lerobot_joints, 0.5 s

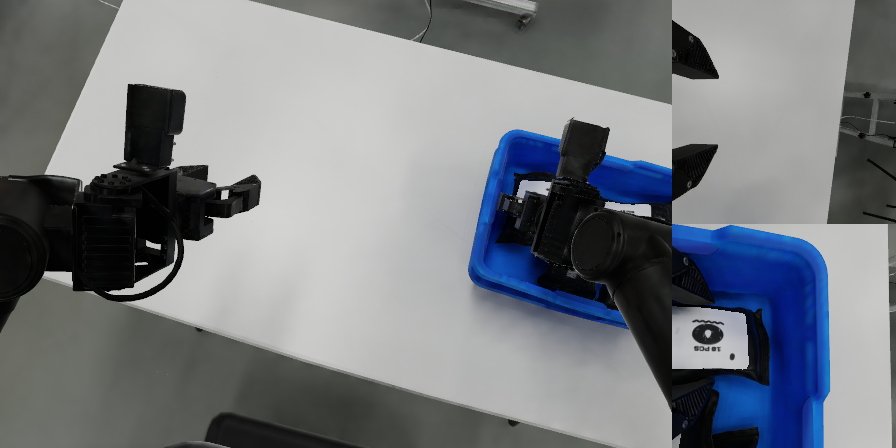R joints -44 -23 59 -52 -78 34 -27, 543 -209 60, 41 0 -91, -2 -100 0, 67. L joints 5 29 0 -128 87 65 56, 401 201 263, 57 -13 -81, -1 -99 15, 59. Camera 152 -1 1013, 29 8 -95, 25 -97 0
{"right_j1.pos": -43.7, "right_j2.pos": -23.4, "right_j3.pos": 59.1, "right_j4.pos": -52.0, "right_j5.pos": -78.0, "right_j6.pos": 34.4, "right_j7.pos": -27.4, "right_grip.pos": 65, "left_j1.pos": 4.5, "left_j2.pos": 29.3, "left_j3.pos": 0.1, "left_j4.pos": -127.7, "left_j5.pos": 86.6, "left_j6.pos": 65.2, "left_j7.pos": 55.6, "left_grip.pos": 57}

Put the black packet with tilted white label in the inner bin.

{"right_j1.pos": -43.4, "right_j2.pos": -24.0, "right_j3.pos": 59.1, "right_j4.pos": -52.9, "right_j5.pos": -78.1, "right_j6.pos": 34.4, "right_j7.pos": -28.1, "right_grip.pos": 69, "left_j1.pos": 4.5, "left_j2.pos": 29.3, "left_j3.pos": 0.1, "left_j4.pos": -127.7, "left_j5.pos": 86.6, "left_j6.pos": 65.2, "left_j7.pos": 55.6, "left_grip.pos": 58}
